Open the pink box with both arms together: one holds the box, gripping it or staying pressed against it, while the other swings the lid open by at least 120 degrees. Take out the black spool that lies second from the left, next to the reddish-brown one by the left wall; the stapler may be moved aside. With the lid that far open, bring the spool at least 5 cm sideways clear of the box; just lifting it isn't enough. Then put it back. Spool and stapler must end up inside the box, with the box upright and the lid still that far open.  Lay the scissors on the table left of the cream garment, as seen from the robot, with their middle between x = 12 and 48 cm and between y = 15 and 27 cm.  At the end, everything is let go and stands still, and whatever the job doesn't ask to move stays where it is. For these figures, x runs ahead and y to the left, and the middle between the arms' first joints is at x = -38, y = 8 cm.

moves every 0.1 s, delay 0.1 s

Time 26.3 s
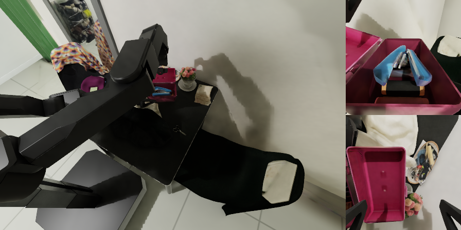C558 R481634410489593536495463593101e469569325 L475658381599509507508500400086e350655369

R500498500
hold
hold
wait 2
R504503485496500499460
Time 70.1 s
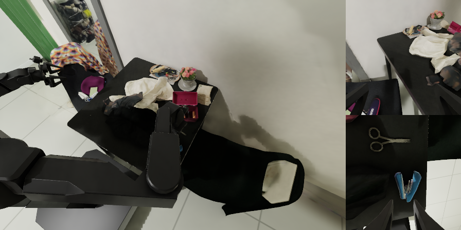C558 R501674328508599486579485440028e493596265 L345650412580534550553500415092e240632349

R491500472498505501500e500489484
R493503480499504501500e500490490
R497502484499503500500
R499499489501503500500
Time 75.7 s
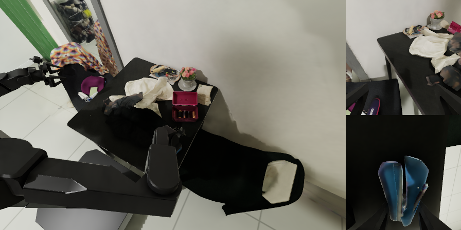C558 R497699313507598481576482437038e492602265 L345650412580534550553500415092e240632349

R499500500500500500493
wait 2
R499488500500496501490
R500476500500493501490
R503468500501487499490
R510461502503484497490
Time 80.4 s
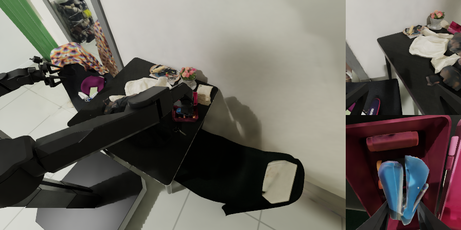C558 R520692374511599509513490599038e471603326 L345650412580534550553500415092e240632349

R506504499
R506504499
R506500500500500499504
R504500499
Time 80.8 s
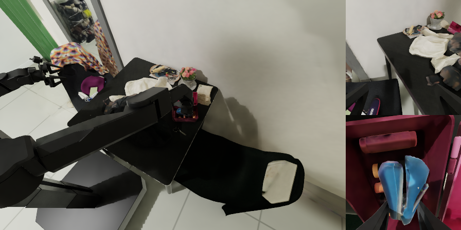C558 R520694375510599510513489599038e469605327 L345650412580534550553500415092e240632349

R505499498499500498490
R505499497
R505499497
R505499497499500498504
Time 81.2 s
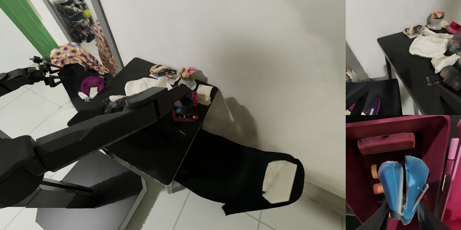C558 R520694375510599510513489599038e468605328 L345650412580534550553500415092e240632349

R504499498
R503499498500500499490
R502500498
R500500499500501500504
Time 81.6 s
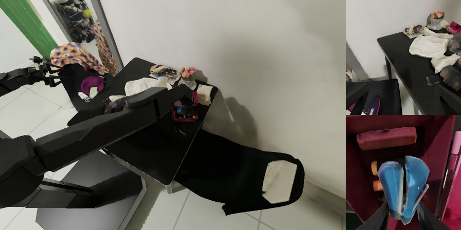C558 R521693375512599509512489599038e468605328 L345650412580534550553500415092e240632349

hold
R500499499500500501490
hold
R502499500
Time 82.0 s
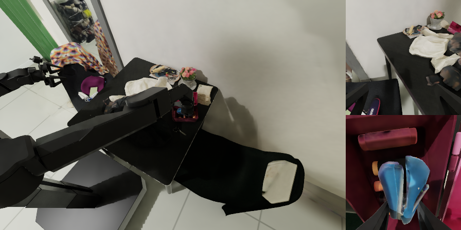C558 R521694374511599509513490599038e468605328 L345650412580534550553500415092e240632349

R502499500
Re502499497
R502499499e503499497
R496501504503502502490
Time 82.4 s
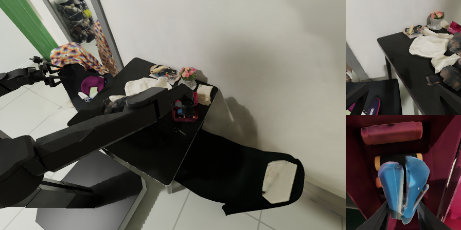C558 R521694374511599509513490599038e468606328 L345650412580534550553500415092e240632349

hold
R502499498
R502499498
R502499499
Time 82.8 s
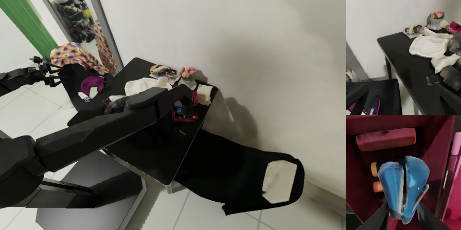C558 R521694374511599509513489599038e469606327 L345650412580534550553500415092e240632349

hold
R500499501500500500504
R500499501500500500490
R499499501500500500493
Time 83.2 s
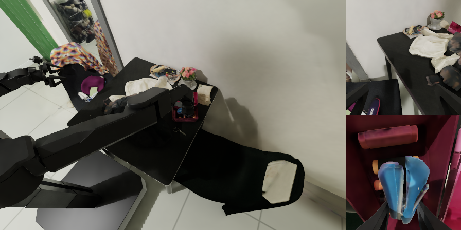C558 R522694374512599509513489599038e469606327 L345650412580534550553500415092e240632349

R499500501500500500517
R500499501500500500517
R500499501500500500513
hold
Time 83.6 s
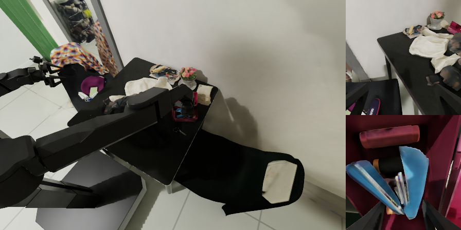C558 R521694374512599509513490599054e469606327 L345650412580534550553500415092e240632349

hold
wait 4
R503488504
R506477506
R504462506
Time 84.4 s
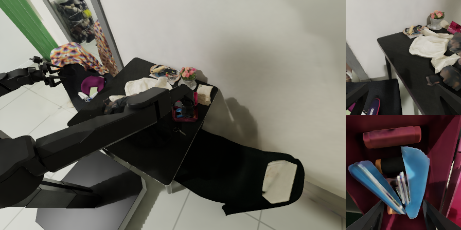C558 R522692373510599507514491599054e471602325 L345650412580534550553500415092e240632349

R500449506
R491453496505502508500
R488466483506506513500
R489483476505508515500
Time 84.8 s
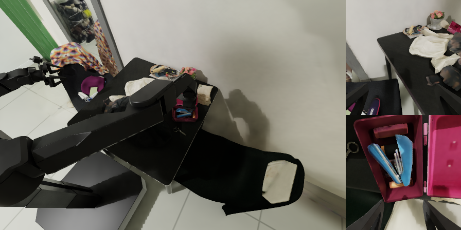C558 R522675371507599509521489597054e477592317 L345650412580534550553500415092e240632349

R488493476505509516500
R490495480505510515500
R491496480506510515500
R493499476505511515500
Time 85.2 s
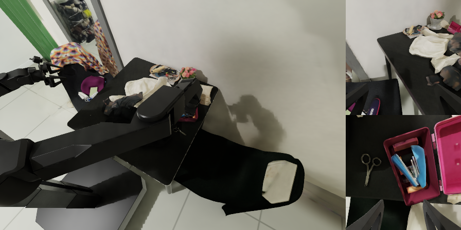C558 R518672363487598516536489593054e485590305 L345650412580534550553500415092e240632349

R493501473504511515500
R491506472504511516500
R491507473504510516500
R492510473504511516500
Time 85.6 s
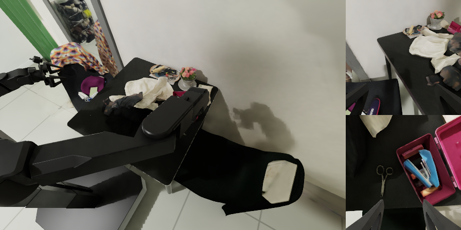C558 R515672353471592525551493586054e489591294 L345650412580534550553500415092e240632349

R492513473504511515500
R495511480502507509500
R498514487500504505500
R496513497501502504500
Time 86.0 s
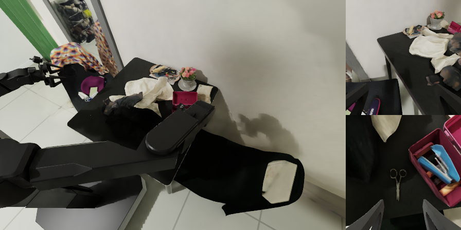C558 R514676346462587532560497580054e491595288 L345650412580534550553500415092e240632349

R495517496501502504500
R495517497500501504500
R495513499500501503500
R497512499
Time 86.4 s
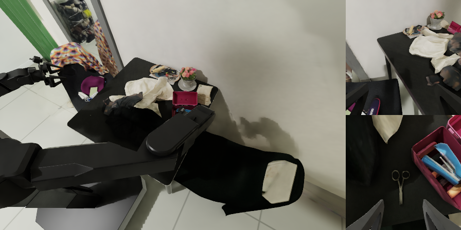C558 R513680346459585534562499578054e490598288 L345650412580534550553500415092e240632349

R496512497500501502500
R496512497500501503500
R496512497500501503500
R496510499
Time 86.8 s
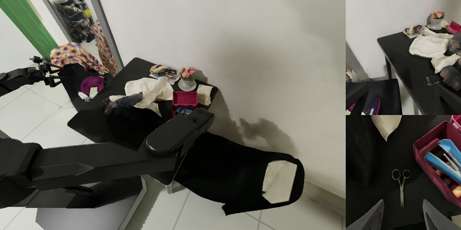C558 R513683345458584535563499578054e490599288 L345650412580534550553500415092e240632349

R496508498
R497505499
R497504500
R497505500
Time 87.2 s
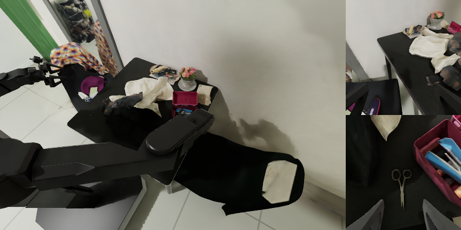C558 R513684344458584535563499577054e490600289 L345650412580534550553500415092e240632349

R496504500
R497504499
R498502499
hold
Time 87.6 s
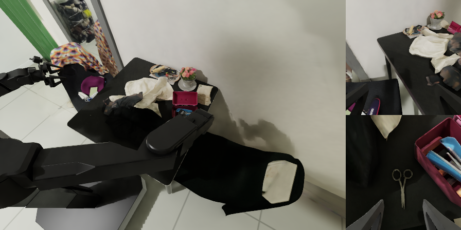C558 R512685344458584534563500578054e490600289 L345650412580534550553500415092e240632349

hold
hold
R494513505500500500471
R489522508500500500471
R487521508500501502484
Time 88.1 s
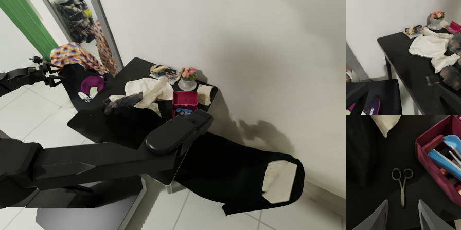C558 R510690345458585533563500578023e489602290 L345650412580534550553500415092e240632349

R492515508
R499511507
R498510505
R498509504
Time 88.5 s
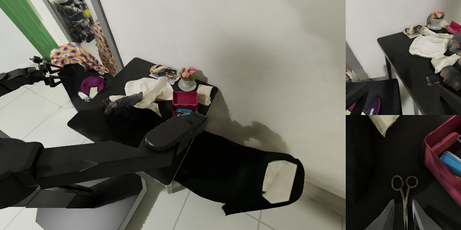C558 R508696346457584533563501578025e488607294 L345650412580534550553500415092e240632349

R501507505
R502507502
R502505499
R503506497
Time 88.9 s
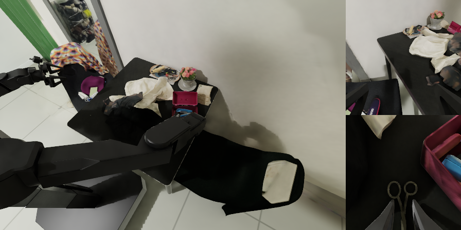C558 R507698348457583535563501577025e486609296 L345650412580534550553500415092e240632349

R504506498
R503509498
R502508499
R503504499
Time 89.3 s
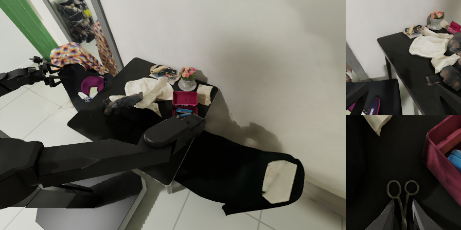C558 R507700348456583535564500577025e486611297 L345650412580534550553500415092e240632349

R502503499
R502503498
R502503498
R502503498
R502503498
R502503499
R502503498
R502503498499499498475
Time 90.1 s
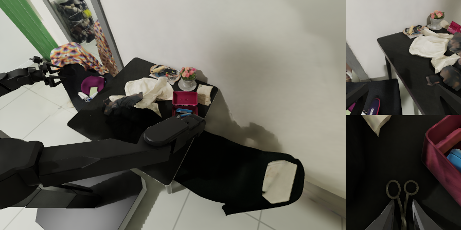C558 R507700348456583536564501577025e485611298 L345650412580534550553500415092e240632349

R502503498499499498475
R501502498499499499488
R501502497499500499492
R500502498499500499492
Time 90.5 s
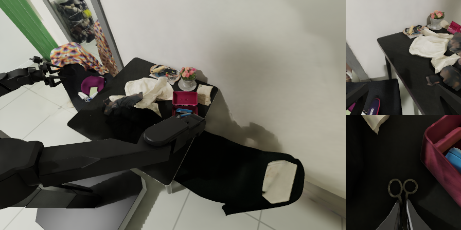C558 R508700349457583535564500577009e485611298 L345650412580534550553500415092e240632349

R500502498499500499492
R501502497
R501502497
R501502497
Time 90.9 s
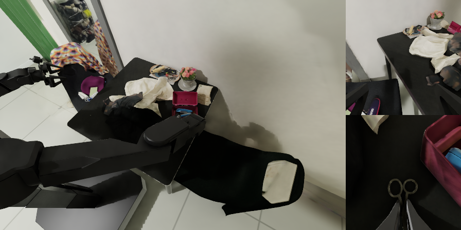C558 R508700349458584535564500577009e486610297 L345650412580534550553500415092e240632349

R501502497
R501489497
R501475497
R497458500502501501492
R498442508504504500492
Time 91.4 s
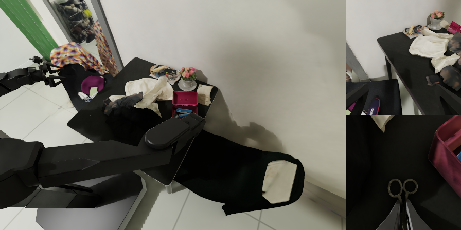C558 R506698345458586530564504577009e488607292 L345650412580534550553500415092e240632349

R495430516506504500492
R491429517507504501492
R486432517506504500492
R484435515504504499492
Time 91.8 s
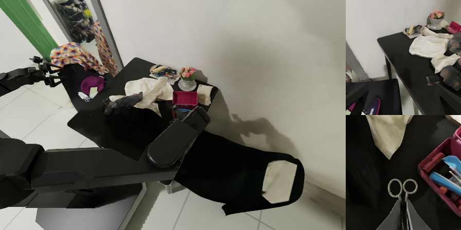C558 R501675350460585535570504571009e492599280 L345650412580534550553500415092e240632349

R475444520504504499492
R467453524503504498492
R462471519502502499492
R463480518502501500492
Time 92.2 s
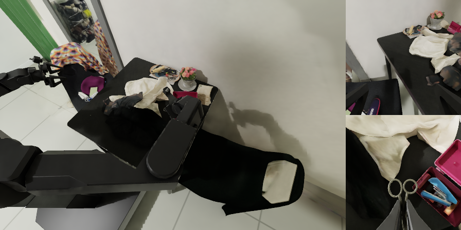C558 R490660360465584540576501565009e493593274 L345650412580534550553500415092e240632349

R467485516502501500492
R480486511e500502497
R477486514503500501492e500505500
R472489522503503501492
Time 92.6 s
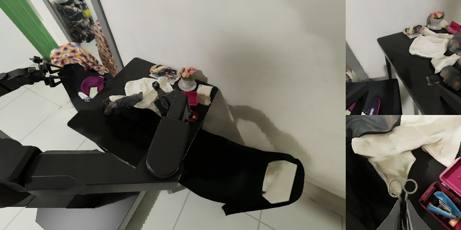C558 R483657365468585543579499561009e493593275 L345650412580534550553500415092e240632349

R460495521501500502492
R467494515502498502492
R472496513501499501492
R473497516501503501492
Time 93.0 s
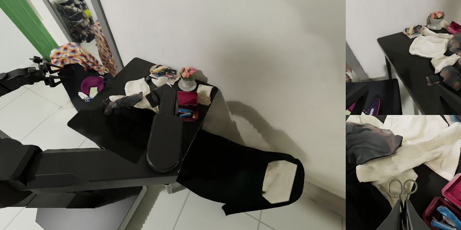C558 R473657371470585543581499559009e492595279 L345650412580534550553500415092e240632349

R462496522501501502492
R467495514501498502492
R471495513501499501492e497510511
R473496515501503501492e497512512
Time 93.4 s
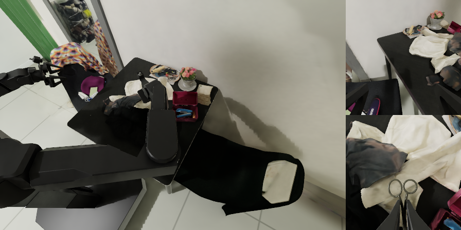C558 R463658378471585544583499556009e491597285 L345650412580534550553500415092e240632349

R462495522502501502492
R469493515502498501492
R473492515502499501492
R476494517502503501492
